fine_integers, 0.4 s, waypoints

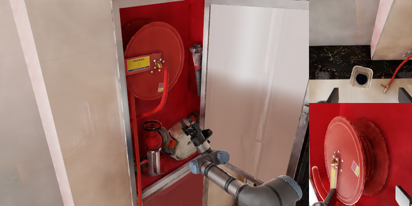R 641 -482 1304, 58 19 79, 82 -14 -56, 88. L 366 344 1039, 45 -1 -89, -2 -100 0, 87. Camera -286 477 2069, 70 -56 -44, -64 -77 -4
64111,-48193,130357,-6692,3002,-15846,8760,36647,34446,103898,30497,-292,7304,8737

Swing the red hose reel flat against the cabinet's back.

done
